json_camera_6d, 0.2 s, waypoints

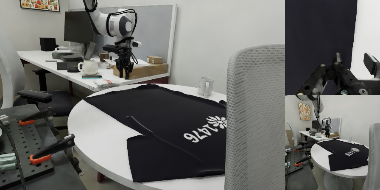R -104 -100 1047, -6 94 33, -68 -28 68, 47. Camera 345, 6 -94 -33
{"arm": {"position": [-0.104, -0.100, 1.047], "rotation": [-0.735, 0.184, -0.653, -0.676, -0.284, 0.680], "gripper": 0.047}}

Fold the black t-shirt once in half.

{"arm": {"position": [-0.106, -0.090, 1.053], "rotation": [-0.734, 0.183, -0.654, -0.676, -0.284, 0.680], "gripper": 0.047}}
